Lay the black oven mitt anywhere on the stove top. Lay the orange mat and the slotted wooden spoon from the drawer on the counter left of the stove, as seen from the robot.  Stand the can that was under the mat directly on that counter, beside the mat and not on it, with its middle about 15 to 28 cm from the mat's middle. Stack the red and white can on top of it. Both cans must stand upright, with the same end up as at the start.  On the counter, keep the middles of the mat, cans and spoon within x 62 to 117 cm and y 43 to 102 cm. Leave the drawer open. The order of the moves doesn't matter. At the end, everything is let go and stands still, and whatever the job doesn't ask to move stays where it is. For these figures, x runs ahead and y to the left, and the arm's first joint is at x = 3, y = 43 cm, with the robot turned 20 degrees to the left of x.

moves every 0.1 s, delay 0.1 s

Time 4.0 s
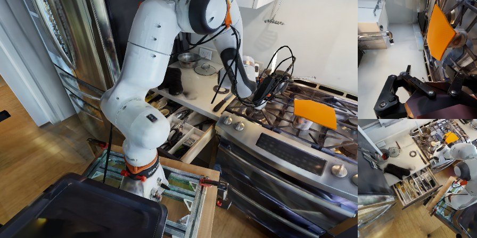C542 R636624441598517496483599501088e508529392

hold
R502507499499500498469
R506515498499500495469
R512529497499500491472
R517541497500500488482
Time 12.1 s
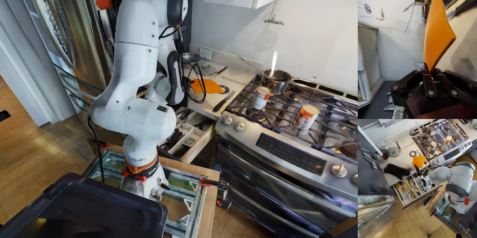C542 R520651500566509575497600491009e481532410

R478571521502495503491
R489559516503497503491e496551540
R495547513503498502491e494543531
R498529510504498502491
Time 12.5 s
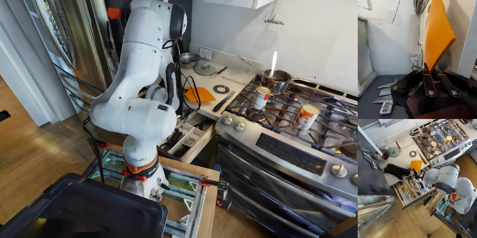C542 R515668503563511577496599490009e481544421

R500516508504498501491
R501508506503498501491
R501504505503498502491
R500504504503498502516
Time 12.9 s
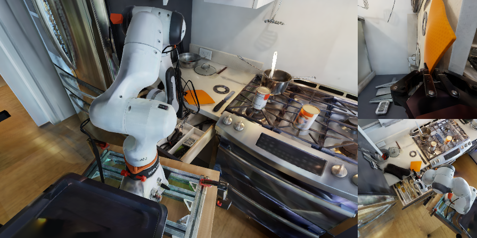C542 R515671504563510577496599490009e480548424

R499504503503498502516
R499505503502498501515
R499505502501498501507
R499504501
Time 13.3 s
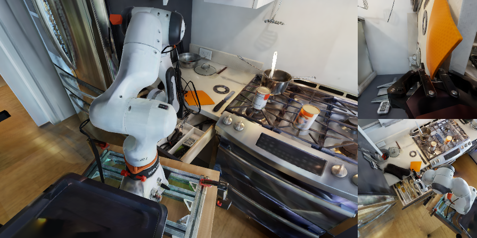C542 R515672505562509578495600492024e479549425

R500502500
hold
hold
hold
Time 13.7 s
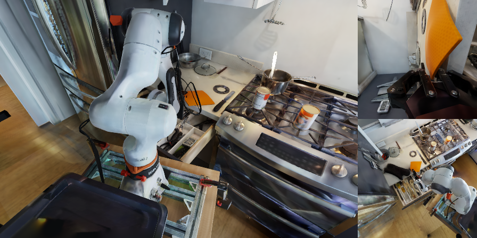C542 R515673505561509578495600493024e479550425

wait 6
R494498491
R487498483
R477495468500501500500
R468492454500502502500
R481476449503510508500
R498459449505517514500
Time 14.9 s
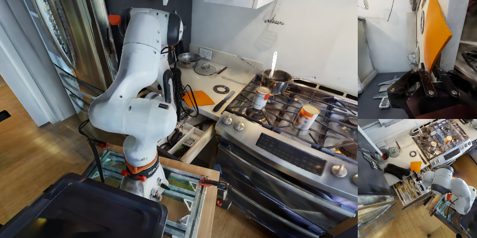C542 R509673498562509578494600493024e478548424

R518445455507523518540
R531438459508525521540
R540441460508526523540
R544444459508526524540
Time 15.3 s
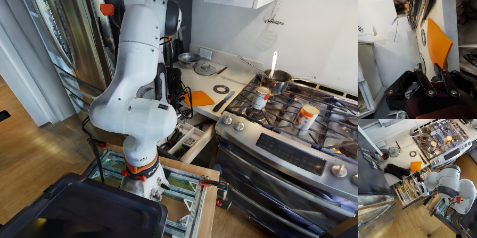C542 R513661488576514564478597505040e477536416

R546449458508526525540
R545453458508526525534
R546457458508525524526
R547460459509525524517
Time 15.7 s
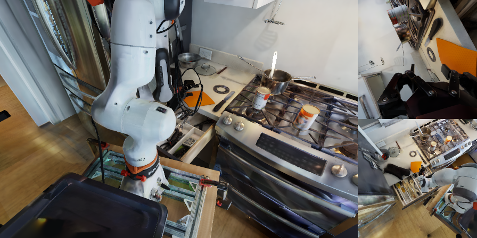C542 R531646478586530541458587525080e478521396

R551465459509525524508
R553468460509525524500
R555471463508524524500
R555472468508524524500
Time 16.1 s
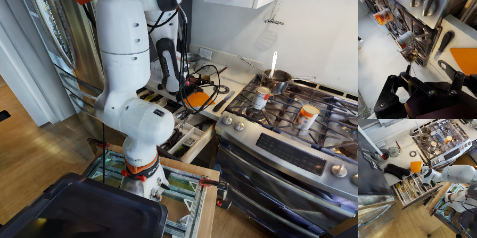C542 R547637467586545523450574544088e478514382

R558473470508523524500
R561474472509522524500
R565477473510521524500
R568479474511520523500
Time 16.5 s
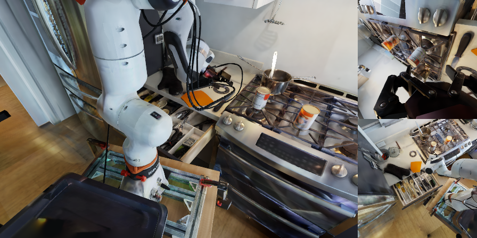C542 R570629454576565503450555567088e480512373

R571482476511518522500
R573485478511516521500
R576491480511513519500
R579495482511512518500
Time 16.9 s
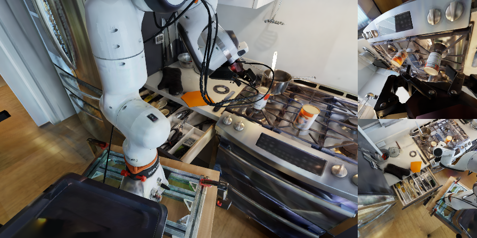C542 R589623444561579496456538582088e484512371

R582500483510509516500
R584503485510508514500
R586506486511506512500
R588508485510504511500
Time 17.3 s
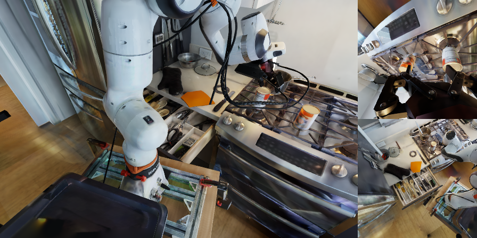C542 R615621433545589498464520591088e497517374

R588511486510502510500
R587513487510501510500
R579513491509500508500
R573512494509499507500e556544506
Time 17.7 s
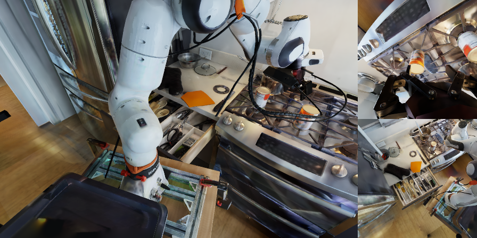C542 R638625423536593504468509594088e511525377

R559509499508498505500e546539505
R547506503506498504500
R532502507504497502500
R520499509503497501500
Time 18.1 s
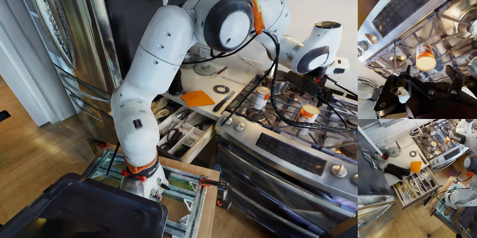C542 R651628420532594508468503595088e522533377

R512497510503497501500
R507496509503498501500
R505495508503498501500
R504496507503498501500
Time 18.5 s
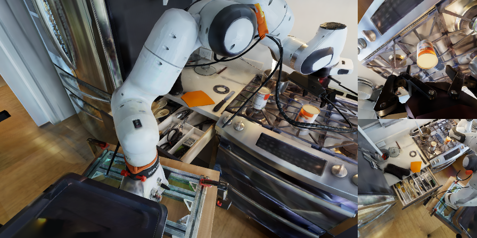C542 R654628421532594509468502595088e524536378

R503497506502498501500
R503499504
R502500502
hold
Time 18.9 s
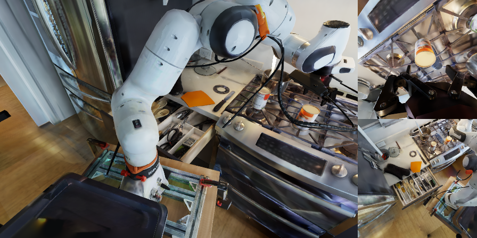C542 R655627423531594511466500594088e525536378

hold
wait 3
R502509501
R504518502
R510533505
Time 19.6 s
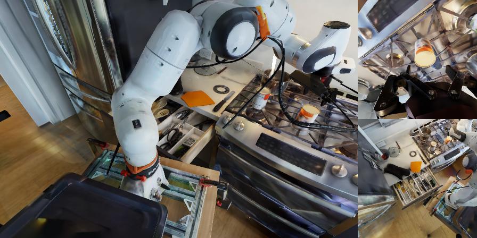C542 R655628423531595511466500594088e526538378

R515544507
R520549508
R523549509501500497500
R522541508501500497500
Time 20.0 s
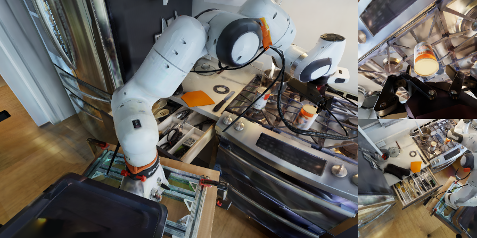C542 R657643424528595510466500594088e531545380

R520532508501500497500
R516517506501500497500
R513506505501500496500
R509499504501500497500
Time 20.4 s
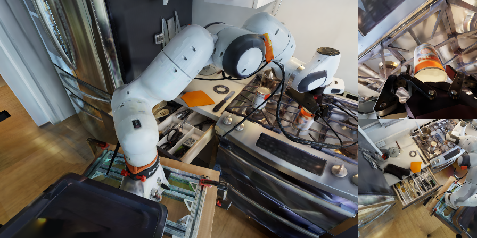C542 R661651425529595510466500594088e535551381

R507497503501500497500
R505498503
R504499502
R503500502
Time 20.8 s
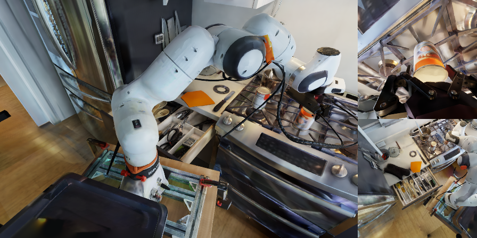C542 R662650425530595511466500594088e535552381

R502501501
R501501501500500499460
R500500500500500499460
R500500500500500500460
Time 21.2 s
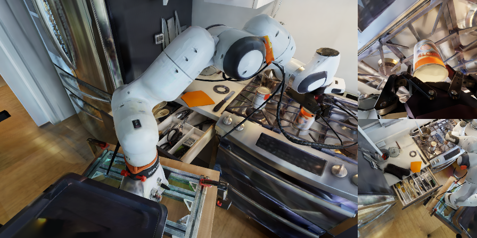C542 R663651426531594511466500594080e536553381

R499500500500500500460
R499500500500500500460
R499500500500500500460
hold
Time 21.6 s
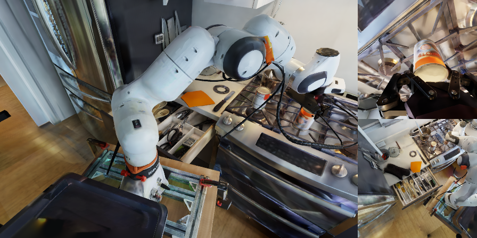C542 R663651426531594511466500594075e535552381

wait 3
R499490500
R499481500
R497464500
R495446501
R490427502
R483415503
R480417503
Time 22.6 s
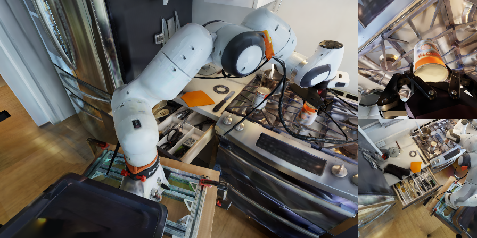C542 R663638427533594512465500594075e533547381

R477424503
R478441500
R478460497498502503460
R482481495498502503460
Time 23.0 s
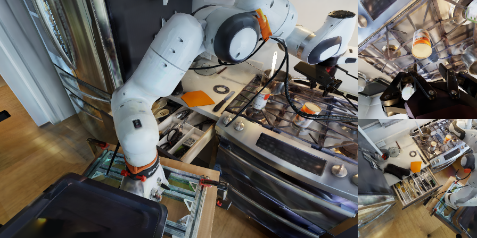C542 R660618429534593514464499593055e527540379

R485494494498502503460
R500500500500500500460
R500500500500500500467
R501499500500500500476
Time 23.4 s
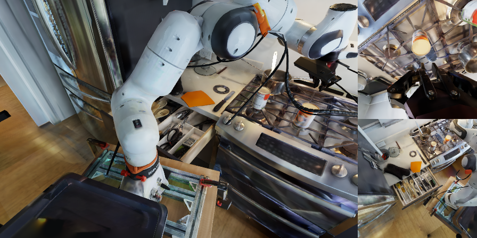C542 R659615430534593514464499593015e526538379

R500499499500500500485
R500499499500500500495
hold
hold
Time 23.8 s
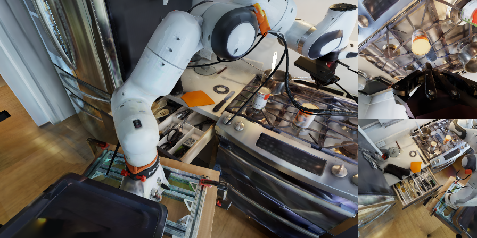C542 R659615430534593514464499593000e526538379

Re500500500
R500500499e500500500
R500500500e500500500
Re500500500
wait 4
R498509497500500501540
R497518495499500501540
R495528492499501502540
R494535491498501502540
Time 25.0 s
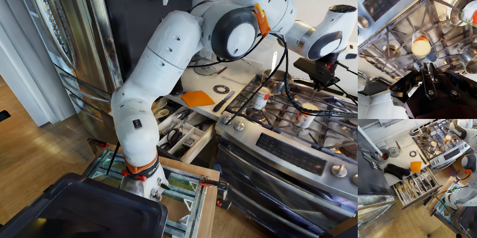C542 R658618429533594514464499593021e526538379

R494535491498501501540
R495532491498501501540
R496520493499501500540
R498510494499500500540
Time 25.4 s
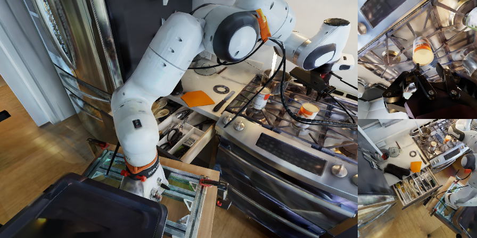C542 R657628427531594513464499593056e527539379

R499503496499500500532
R499500497499500499523
R499500497499500499515
R499500497499500499506
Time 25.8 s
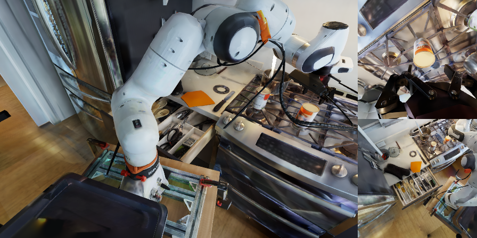C542 R657629427531594513465499594088e527540379

R499500497
R498500497
R498499498
R498499499
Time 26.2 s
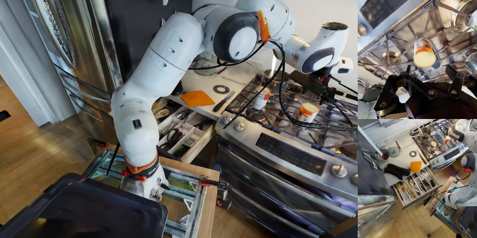C542 R657629427531594512465499594088e527540379

R498498499
R498498499
R498498500
hold
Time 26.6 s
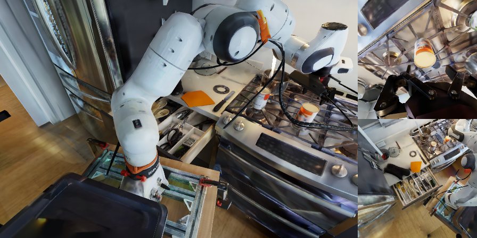C542 R657629426532594512464500593088e527539379

hold
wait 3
R504509501
R507517502
R512532504
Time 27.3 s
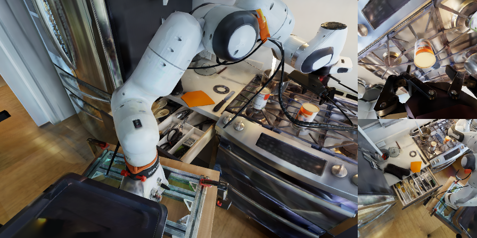C542 R656630426531594512464500593088e527540380

R518544507
R522550508
R525550510
R526542511
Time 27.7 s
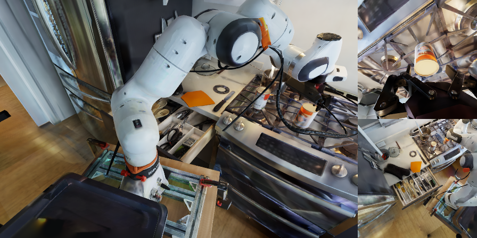C542 R657640426531595511464501593088e530544381

R525534511
R521521510
R518512508
R515505507
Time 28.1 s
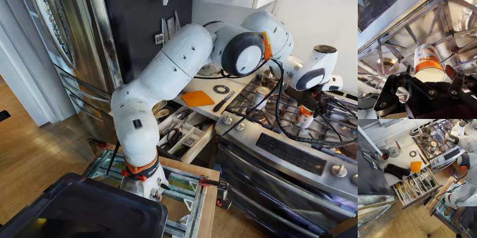C542 R660649428531595511464501593088e534551382

R513503506
R511503505
R510504505
R509504504
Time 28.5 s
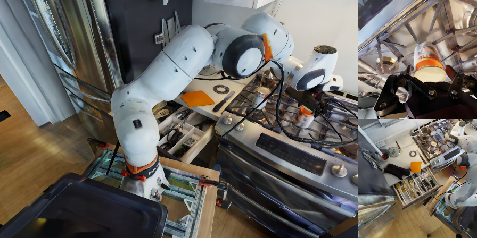C542 R662650428531594511464501593088e535553383

R508501504
R505499503501501500460
R502497501501501501460
R499497500501501501460
